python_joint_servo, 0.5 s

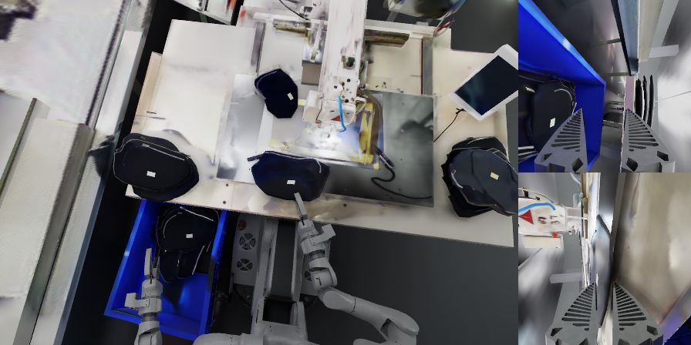R joints -73 -52 -66 -144 111 54 -26, 514 -7 475, 89 37 -27, -25 -10 -96, 31. L joints 154 -8 -54 -122 -128 32 0, 190 572 393, 88 29 -38, 36 12 93, 84. Camera 289 110 1719, 24 5 -97, 15 -99 -1
right.servo_j([-1.269, -0.916, -1.154, -2.508, 1.938, 0.950, -0.460])
right.gripper.move(0.031)
left.servo_j([2.685, -0.137, -0.941, -2.135, -2.233, 0.562, 0.003])
left.gripper.move(0.084)

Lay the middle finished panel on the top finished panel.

right.servo_j([-1.323, -0.913, -1.149, -2.454, 1.965, 0.929, -0.267])
right.gripper.move(0.000)
left.gripper.move(0.085)
